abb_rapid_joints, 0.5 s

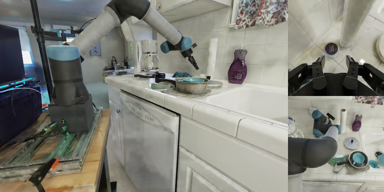R joints -158 -40 70 -145 -114 41, 778 351 90, 52 -23 -82, -41 -91 0, 50. Camera 232 -642 184, 14 95 -28, 99 -15 -2
MoveAbsJ [-158.0,-40.5,69.7,-145.0,-114.2,40.6], vmax, fine, tool0;
g_MoveTo 49.6;

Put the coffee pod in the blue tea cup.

MoveAbsJ [-158.6,-36.1,64.0,-143.9,-114.1,40.0], vmax, fine, tool0;
g_MoveTo 65.8;
